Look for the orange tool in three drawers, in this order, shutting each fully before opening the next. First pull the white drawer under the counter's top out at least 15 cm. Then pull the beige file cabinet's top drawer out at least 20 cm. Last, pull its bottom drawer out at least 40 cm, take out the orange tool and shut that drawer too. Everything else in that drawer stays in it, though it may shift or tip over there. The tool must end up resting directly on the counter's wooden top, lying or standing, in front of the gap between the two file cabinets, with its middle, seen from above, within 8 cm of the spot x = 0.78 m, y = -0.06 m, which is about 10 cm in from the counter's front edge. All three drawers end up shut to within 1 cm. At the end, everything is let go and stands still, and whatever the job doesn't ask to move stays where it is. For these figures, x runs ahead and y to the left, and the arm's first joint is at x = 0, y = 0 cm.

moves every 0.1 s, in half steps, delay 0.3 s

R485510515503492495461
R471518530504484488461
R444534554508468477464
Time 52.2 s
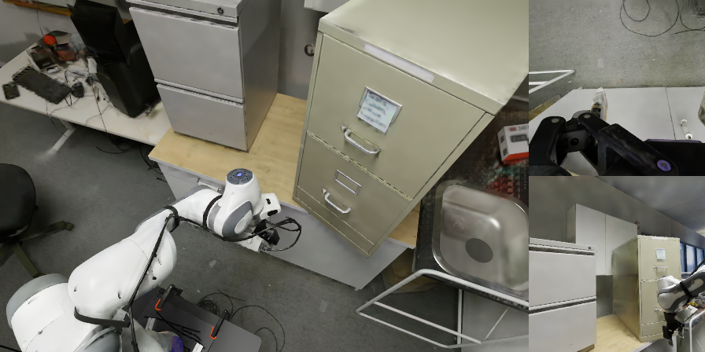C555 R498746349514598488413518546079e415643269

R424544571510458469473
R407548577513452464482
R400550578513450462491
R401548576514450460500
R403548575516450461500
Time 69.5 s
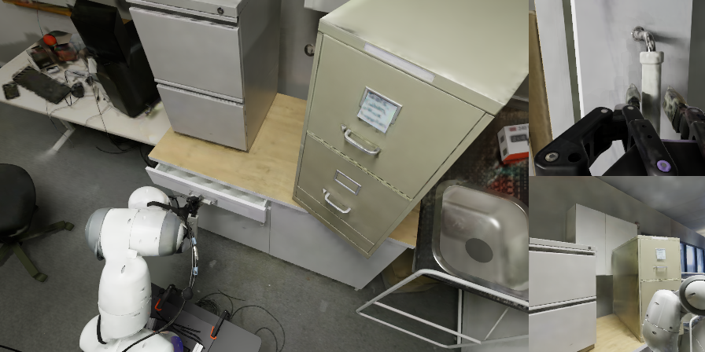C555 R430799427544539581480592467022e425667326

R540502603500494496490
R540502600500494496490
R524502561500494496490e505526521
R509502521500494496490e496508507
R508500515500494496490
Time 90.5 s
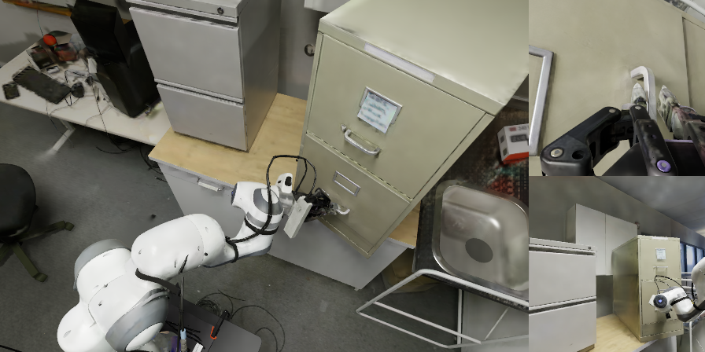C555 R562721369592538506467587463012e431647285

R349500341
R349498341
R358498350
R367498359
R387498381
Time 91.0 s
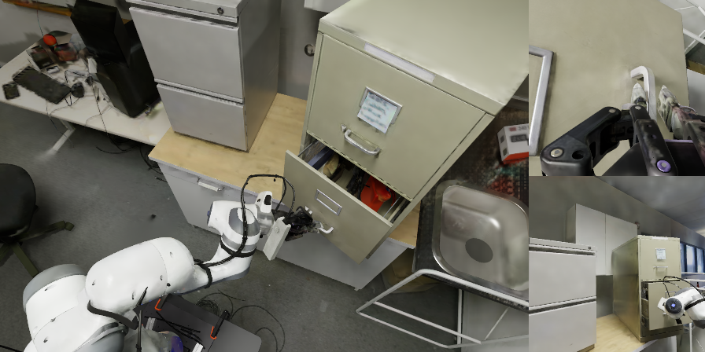C555 R545721351592539506466586463012e416643270

R406498400
R432496428
R454496451
R471496469
R480496478
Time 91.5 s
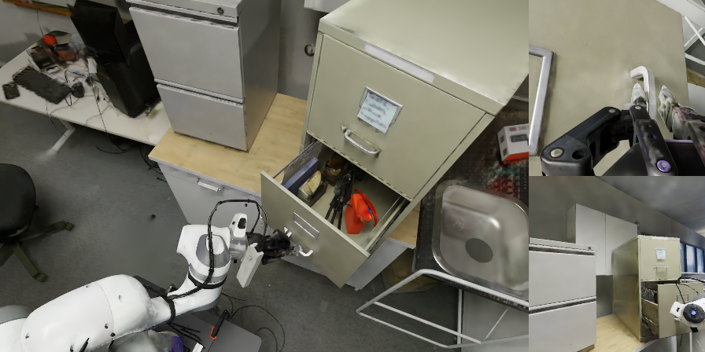C555 R528721334592539506466587463012e397646254

R484496483
R486496484
R486496484
R486496484
R487496486
R487496486
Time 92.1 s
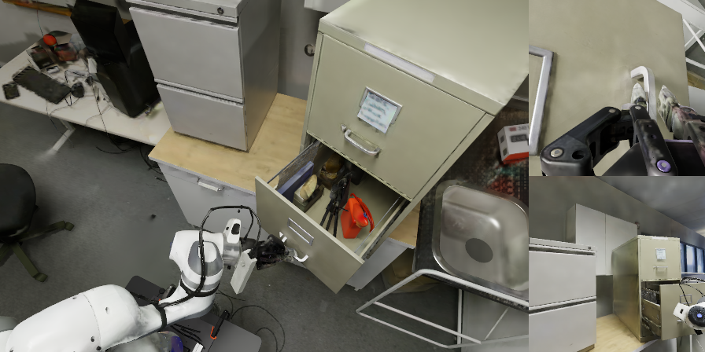C555 R525721330592538506467587463012e392648250

R489496487
R489496487
R489496487
R489496487
R489496487
R489496487
R489496487
R489496487
R495498493501502503540
R500500500501502503540
R485492499501502503540
R471490496500502504537
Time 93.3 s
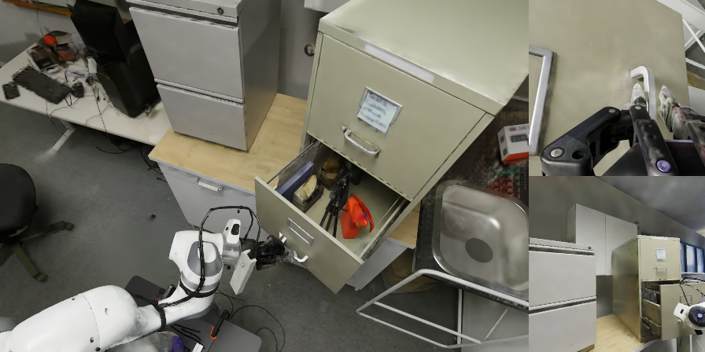C555 R525721330592538506466587463012e392648249

R442474490499500511529
R421460483500500518520
R413444476499496527512
R412434469499494531500
R419420464499492540500
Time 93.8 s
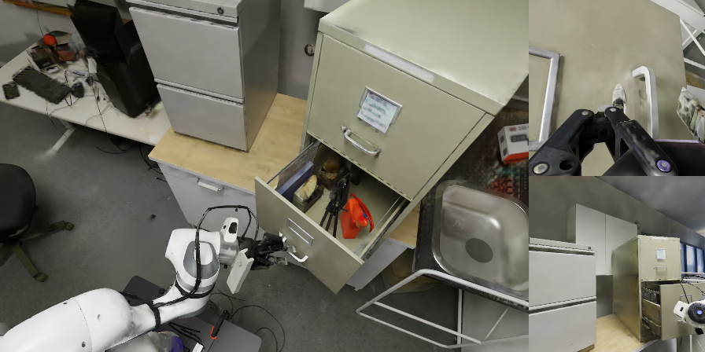C555 R521719330591541505464586464051e389650246

R427414463498490551500
R436398480499486561500
R449380498499482565500
R465368522497478566500
R479362539495476565500
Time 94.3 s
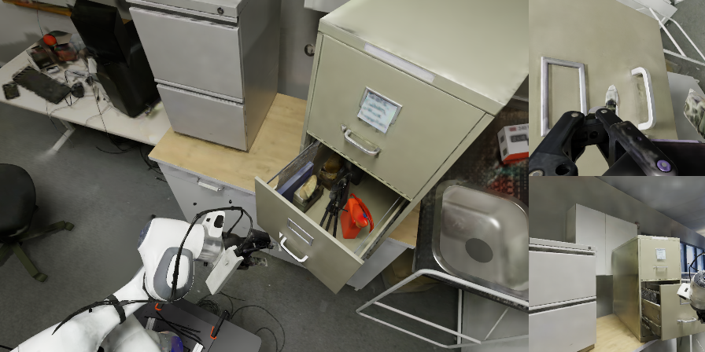C555 R508703324581559507447577464059e381661228

R493362560493474564500
R503362574493474564500
R515370587494472562500
R522374595494472562500
R528392601494470562500e632412699
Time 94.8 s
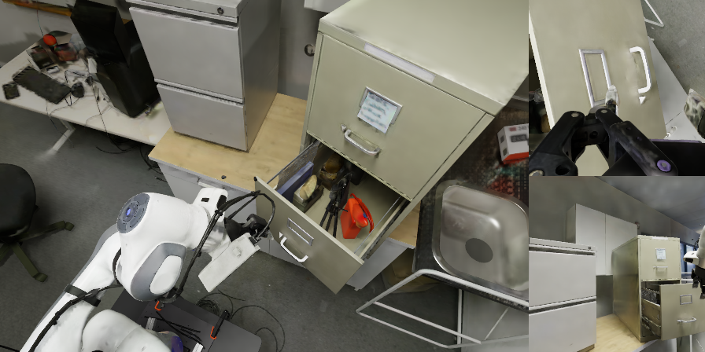C555 R501676323554582518428556458059e394660222

R531406603497468562500
R536436603499466558500
R541458601499464556500
R543490593501466550500
R544514587502466544500
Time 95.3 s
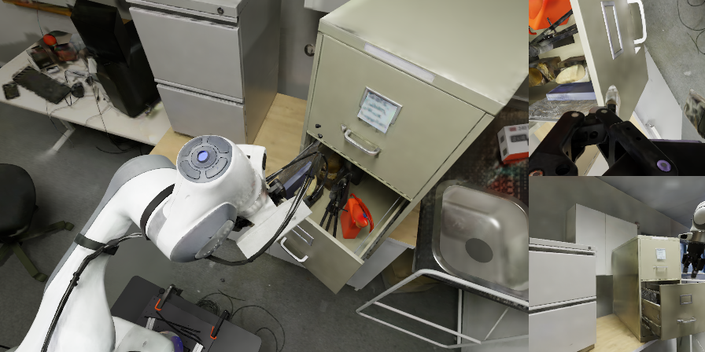C555 R503657334516595527420528447059e414648244

R542536579499470536500
R540552569496472529500
R530560554492478519500
R519562544491482509500
R499556536492488502500
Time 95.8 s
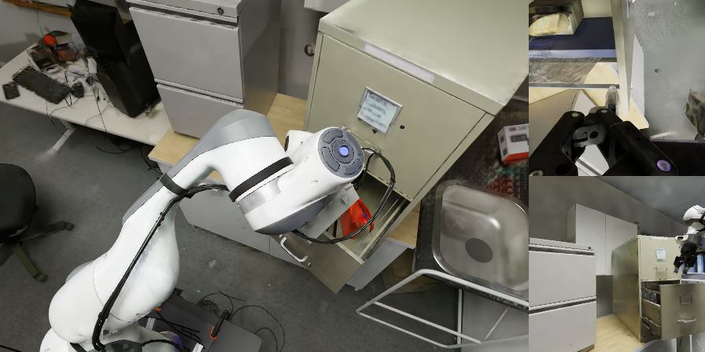C555 R508656345477591535425507434059e431645275

R481546531495490502500
R476544528497494501500
R472550526499494502500
R469554524
R467554523
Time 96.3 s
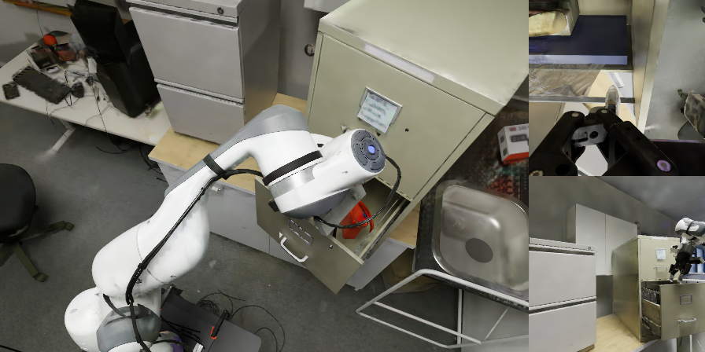C555 R513666351469590531430501429059e437649287

R469542520
R470528518
R475516516
R479510514
R484510514
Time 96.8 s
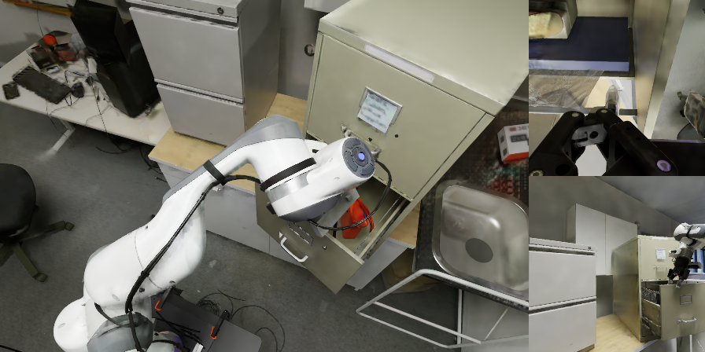C555 R511673353469590531431501428059e433647283

R484510514
R485510515
R490506510
R495502504
hold
